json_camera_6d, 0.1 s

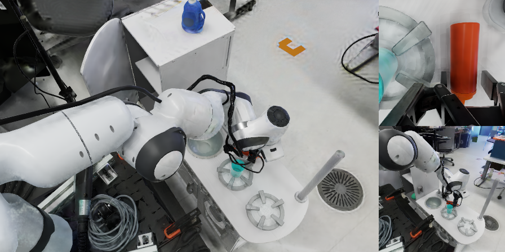R 242 103 1214, -4 38 92, 44 -82 36, 50. Camera 1113, 0 -52 -86
{"arm": {"position": [0.242, 0.103, 1.214], "rotation": [-0.897, -0.420, 0.139, 0.441, -0.824, 0.356], "gripper": 0.050}}

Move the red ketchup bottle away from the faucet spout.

{"arm": {"position": [0.240, 0.104, 1.212], "rotation": [-0.895, -0.424, 0.138, 0.445, -0.820, 0.360], "gripper": 0.050}}
